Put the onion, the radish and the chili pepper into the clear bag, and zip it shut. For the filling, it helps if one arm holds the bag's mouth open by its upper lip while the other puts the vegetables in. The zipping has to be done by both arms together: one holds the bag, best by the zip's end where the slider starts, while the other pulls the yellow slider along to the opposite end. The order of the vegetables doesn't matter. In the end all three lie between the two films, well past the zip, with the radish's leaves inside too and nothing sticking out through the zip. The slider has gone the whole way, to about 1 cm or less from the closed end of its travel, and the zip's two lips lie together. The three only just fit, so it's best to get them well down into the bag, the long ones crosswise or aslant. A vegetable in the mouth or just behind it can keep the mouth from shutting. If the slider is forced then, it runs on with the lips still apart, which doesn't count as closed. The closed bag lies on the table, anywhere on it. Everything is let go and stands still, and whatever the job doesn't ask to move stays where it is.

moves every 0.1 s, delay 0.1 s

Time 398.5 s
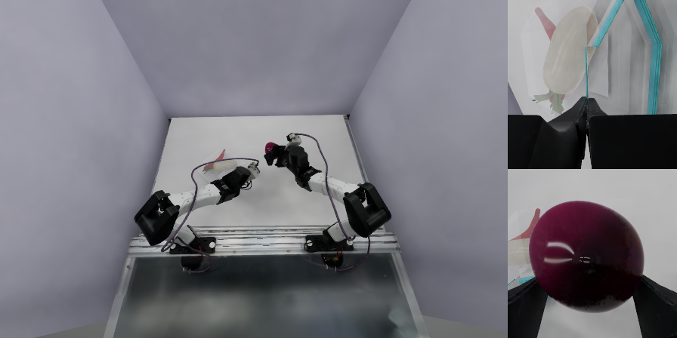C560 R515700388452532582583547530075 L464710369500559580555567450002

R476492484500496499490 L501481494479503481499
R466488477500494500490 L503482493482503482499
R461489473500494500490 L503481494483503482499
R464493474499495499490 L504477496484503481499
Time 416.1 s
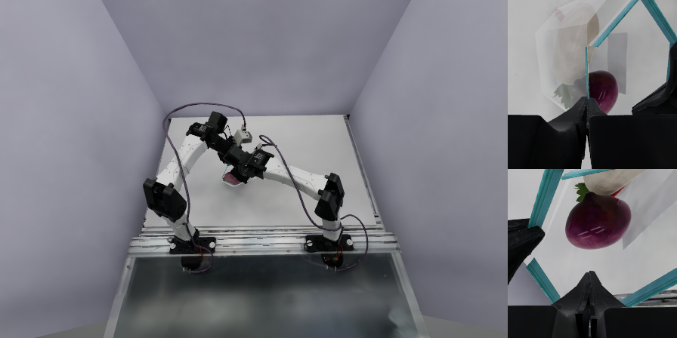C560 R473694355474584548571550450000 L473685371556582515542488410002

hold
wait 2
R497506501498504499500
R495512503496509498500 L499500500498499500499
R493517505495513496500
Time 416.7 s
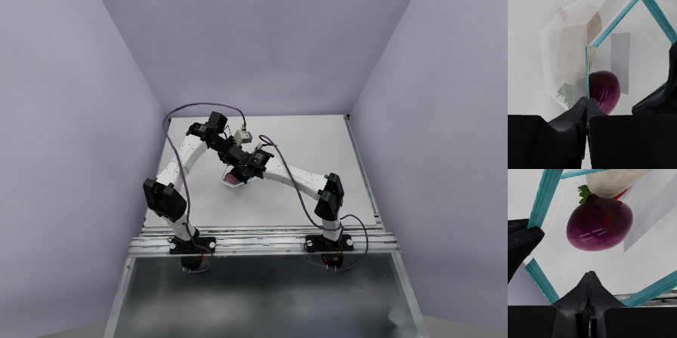C560 R473694355475584547571549449000 L473685371556582515542488410002

R494520506494516496500 L500500500497500499499
R498517503495514496500 L499499498496500498499
R500513501496511497500 L499498497495500498499
R501509500498508498500 L498498496495500498499
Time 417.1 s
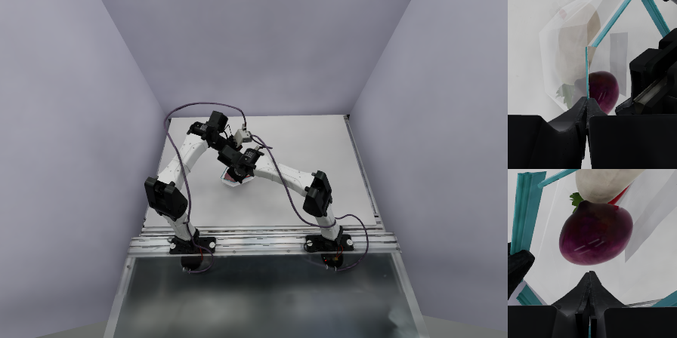C560 R471700358484588545567543439000 L473685372556582514542487410002

R500506501500505500500 L499498495496500498499
R499507501500504500500 L499499494497500499499
R499508502 L499499494497500499499
R499510503 L499499495
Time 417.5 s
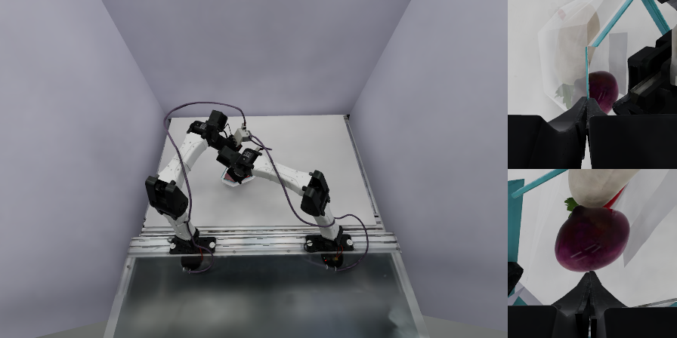C560 R471702358486589544565542436000 L473685372557581513542485410002

R498512504 L499499496
R498514504 L499499498
R499516505
R500514504
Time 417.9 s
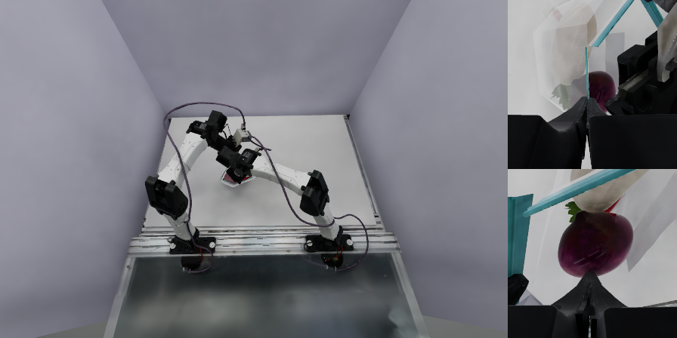C560 R470703358486588544565542436000 L473685371557581511542483411002

R501513503
R501512501
R502513501
R502512500
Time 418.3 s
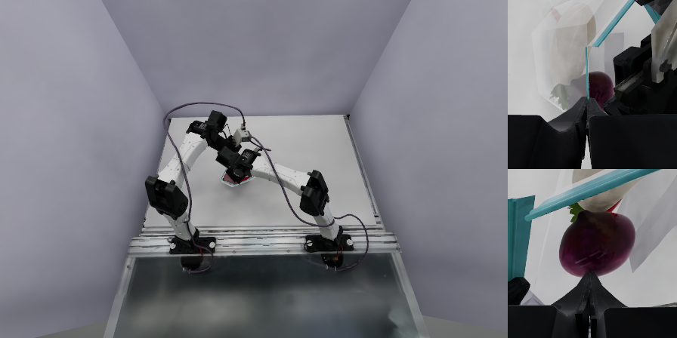C560 R469703359485588545564543437000 L473685371557581511542483411002

R503512501
R503511500
R503510500
R503507499
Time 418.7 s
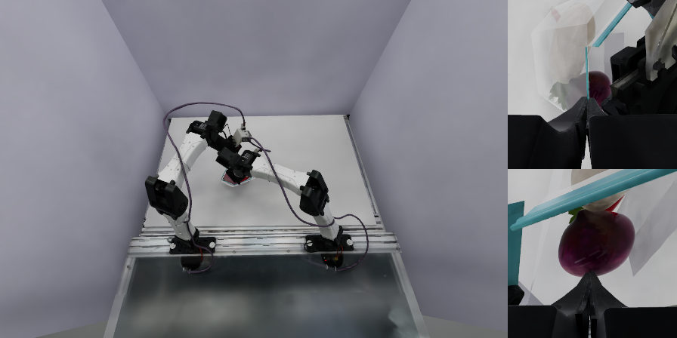C560 R469705359486588545564543436000 L473685371557581511542483411002

R501502500
R501497501
R501497501
R500497500
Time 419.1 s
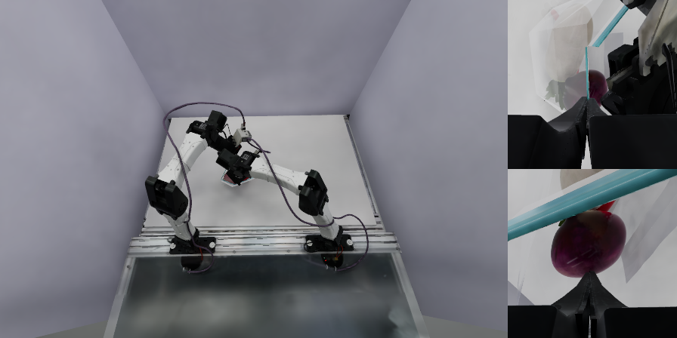C560 R470707359487589544564542435000 L473685371557581511542483411002

R500497500
R500497500
R500497501
R500497500
R500497500
R500497500
R502488495
R503478490
R505469486
R505459484
R505449480500498506500
R508442475498497509500
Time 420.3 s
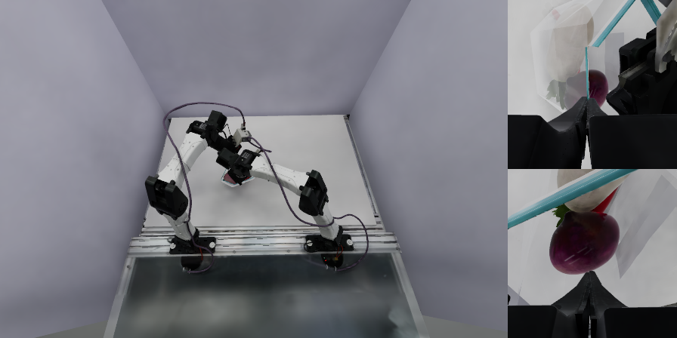C560 R472704358490589544564539434000 L473685371557581511542483411002

R507449478497497510500
R515452484494497514514
R523458490490496518507
R522469492490496515506
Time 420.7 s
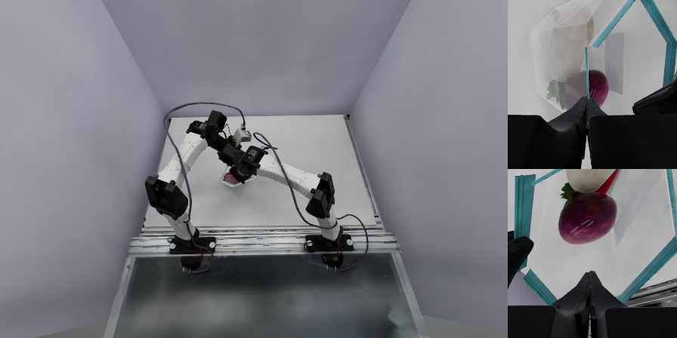C560 R475693354485589542562542434005 L473685371557581511542483411002

R527473500490495517500
R523477501491492519505
R524483498490490519505
R526481503490490521509 L500499500503500501499
